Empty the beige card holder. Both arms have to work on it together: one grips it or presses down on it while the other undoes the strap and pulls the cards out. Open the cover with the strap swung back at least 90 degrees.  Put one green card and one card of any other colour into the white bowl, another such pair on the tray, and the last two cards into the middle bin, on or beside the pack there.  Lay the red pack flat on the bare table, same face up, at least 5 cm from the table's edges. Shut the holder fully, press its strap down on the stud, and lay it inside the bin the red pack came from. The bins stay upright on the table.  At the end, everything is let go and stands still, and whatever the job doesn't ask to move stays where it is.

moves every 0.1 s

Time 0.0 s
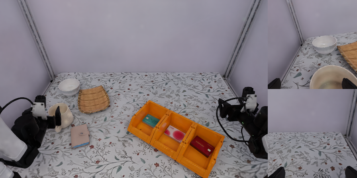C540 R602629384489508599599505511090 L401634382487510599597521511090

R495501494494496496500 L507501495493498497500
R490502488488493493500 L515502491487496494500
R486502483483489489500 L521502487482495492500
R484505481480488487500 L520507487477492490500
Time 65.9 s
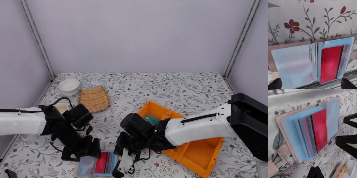C540 R477654337433572517429431514000 L454656332530595496595470496087

hold
hold
hold
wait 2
R490503500
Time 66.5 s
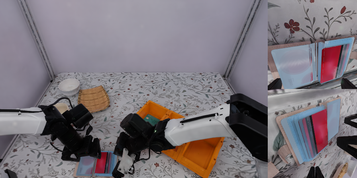C540 R476654337433572517429431514000 L454656332530595496595470496087

R482507501
R473509501
R469508500
R478503499 L495504499500500503500
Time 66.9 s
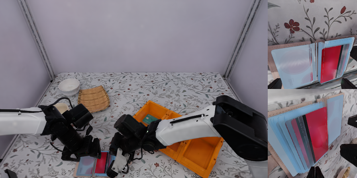C540 R470658340433572516429431515000 L454656332530595496595470496087

R486499496 L490508500500499506500
R496502494 L491511499500499506500
R498506496 L492514499500499505500
R501509496500501498500 L494514497500499503500
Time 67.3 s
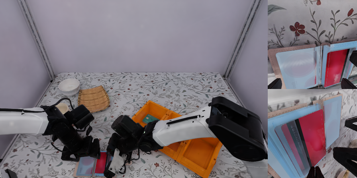C540 R468659340432572516430430515000 L452658333527596497596473496087

R504511495500501497500 L496513497
R507511495500501496500 L496511496
R508511495500501496500 L498508497
R510513495500501495500 L497507496
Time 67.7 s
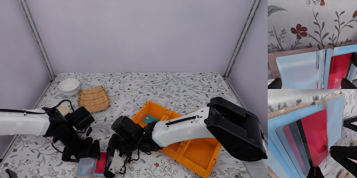C540 R468660340432572516430431515000 L452660333526596498596474496087

R512515495499501494500 L497506495
R513516494499501494500 L496505495
R513516494499501494500 L496505494
R512516493499500494500 L496505494
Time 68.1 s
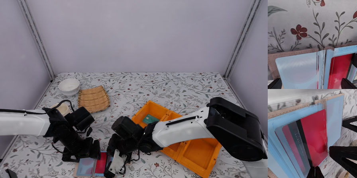C540 R468660340432571516430430514000 L452660333526596498596474496087

R512516493499500493500 L497504495
R513516492499500493500 L499502496
R512516492499501493500 L500501498
R513516493499501493500
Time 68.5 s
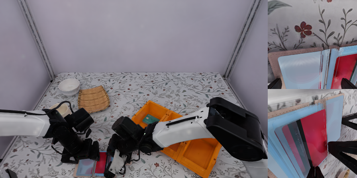C540 R468660340431571516431429514000 L451661332525597497597475497087

R513515494498501493500
R513515494498501492500
R513515494498501492500
R513515494498501492500
R513515494498501492500 L502500500
R513515494498501492500 L503500500
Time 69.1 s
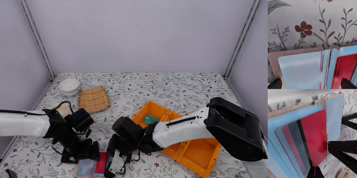C540 R468660340431571517431429514000 L451661332525597497597475497087

R513515494498501492500 L505500500
R513515494498501492500 L507500500
R513515494498501492500 L508500500
R513515494498501492500 L510499500
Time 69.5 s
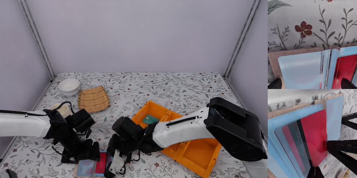C540 R468660340431571517431429514000 L451662332523597498597476497087

R513515494498501492500 L510499500
R513515494498501492500 L510499500
R513515494498501492500 L509498500498501497500
R513515494498501492500 L509498500498501497500
R513515494498501492500 L509498500498501497500
R513515494498501492500 L510498500498501497500
R513515494498501492500 L509498500498501497500
R513515494498501492500 L509498500498501497500
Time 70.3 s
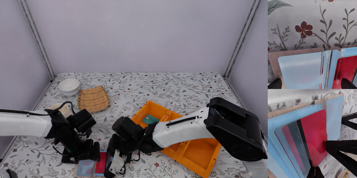C540 R468660340431571517431429514000 L451662332522598498598478497087

R513515494498501492500 L509498500499501496500
R513515494498501492500 L509498500499501496500
R513515494498501492500 L510498500498501496500
R513515494498501492500 L510497500499501497500
R513515494498501492500 L511497500499501496500
R513515494498501492500 L511497500499501496500
R513515494498501492500 L511497500498501496500
R513515494498501492500 L511497500498501496500
R513515494498501492500 L511497500498501496500
R513515494498501492500 L511497500498501496500
R513515494498501492500 L511497500498501496500
R513515494498501492500 L511497500499501496500
R513515494498501492500 L511497500499501496500
R513515494498501492500 L511497500499501496500
R513515494498501492500 L511497500498501496500
R513515494498501492500 L511497500498501496500
R513515494498501492500 L511497500498501496500
R513515494498501492500 L511497500498501496500
R513515494498501492500 L509496500499501496500
R513515494498501492500 L506495500499501496500
R513515494498501492500 L504494500499501496500
R513515494498501492500 L501493500498501496500
R513515494498501492500 L502493499499501497500
R513515494498501492500 L503494498498501498500
R513515494498501492500 L503494499
R513515494498501492500 L503494499
R513515494498500492500 L503495499
R513515494498501492500 L503497500
R513515494498501492500 L504498500
R513515494498501492500 L503499500
R513515494498500492500 L503499500
R513515494498500492500 L503499500
R513515494498500492500 L502499499
R513515494498500492500 L502499500
R513515494498501492500 L502499499
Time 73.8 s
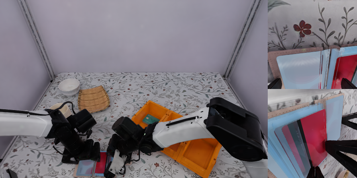C540 R468660340431571517431429514000 L452662332522597497597478497087

R513515494498500493500 L502499499
R513515494498500492500
R513515494498501492500
R513515494498500492500
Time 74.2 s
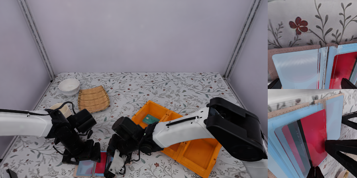C540 R468660340431571517431429514000 L452661331524597496597476497087

R513515494498500492500 L499500503
R513515494498500492500 L499500503
R513515494498500492500 L499500503
R513515494498500492500 L499500502
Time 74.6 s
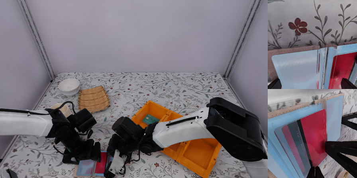C540 R468660340431571517431429514000 L453661331524597495597476497087

R513515494498500492500 L499501502
R513515494498500492500 L498501502
R513515494498500492500 L498501502
R513515494498500492500 L498501501
R513515494498500492500 L499500501
R513515494498500492500
R513515494498501492500 L499500501501500500495
R513515494498501492500 L499500501501500500495
R513515494498500492500
R513515494498500492500
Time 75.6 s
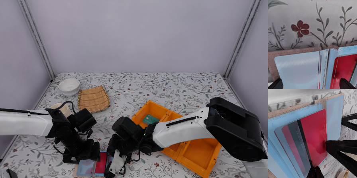C540 R468660340431571517431429514000 L452661332523597497597477497083

R513515494498500492500
R513515494498500492500
R513515494498500493500 L500500499500500500493
R513515494498500492500 L501500499500500500493
R513515494498500492500
R513515494498500492500 L503500499
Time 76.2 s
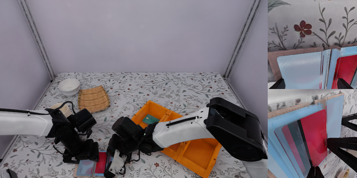C540 R468660340431571517431429514000 L451662332522598497598478497076

R513515494498501492500 L503500499
R513515494498500492500 L503499499
R513515494498500492500 L503500499500501498495
R513515494498500492500 L503500499500500498495
R513515494498500492500 L503499499
R513515494498500492500 L503499499
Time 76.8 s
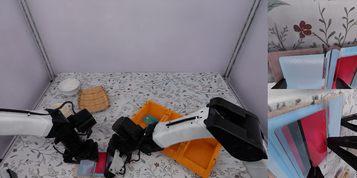C540 R468660340431571517431429514000 L452662332522597497597478497072

R513515494498500492500 L502499499
R513515494498500492500 L502499499
R513515494498500492500 L502499499
R513515494498500492500 L502499499
R513515494498500492500 L502499499
R513515494498500492500 L502499499
R513515494498500492500 L502499499
R513515494498500492500 L502499499
R513515494498500492500 L502499499
R513515494498500492500
R513515494498500492500
R513515494498500492500
R513515494498500492500
R513515494498500492500
R513515494498500492500 L502497500
R513515494498500492500 L502495500
R513515494498500492500 L502493500
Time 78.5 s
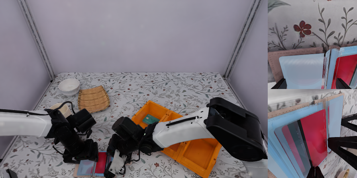C540 R468660340431571517431429514000 L452661332523597498597477497072

R513515494498500492500 L503490500499501498500
R513515494498500492500 L503488500499501497500
R513515494498500492500 L504486500499501495500
R513515494498500492500 L505483500499501492500
